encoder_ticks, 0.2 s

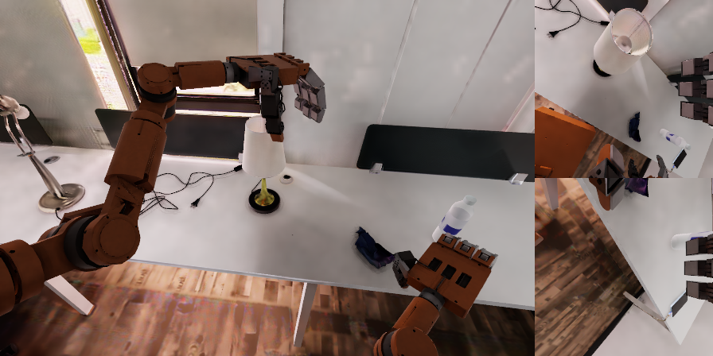R joints 95 -86 -119 -96 -87 79 71, 423 -425 119, -1 -1 -100, 19 98 -1, 114, tips -129 -30 147, -226 -162 111, -203 -194 109, -175 -221 96. L joints -149 -113 -106 54 -45 -64 -117, 648 -38 465, -23 10 -97, 94 -23 -24, 115, tips -132 40 142, -208 171 112, -182 200 111, -153 225 99. Torso joints 641. Base. Camera 85 0 786, 75 0 -66, 0 -100 0
3125,1074,691,951,1055,2946,2860,114,-129,-30,147,-226,-162,111,-203,-194,109,-175,-221,96,349,768,844,2665,1531,1321,721,115,-132,40,142,-208,171,112,-182,200,111,-153,225,99,641,0,0,2048

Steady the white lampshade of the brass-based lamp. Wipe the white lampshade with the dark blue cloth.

3125,1074,690,951,1055,2946,2860,114,-129,-30,147,-225,-162,112,-203,-194,109,-175,-220,96,349,768,843,2665,1531,1321,721,114,-132,40,142,-208,171,112,-182,201,111,-154,226,99,641,9,4,2051
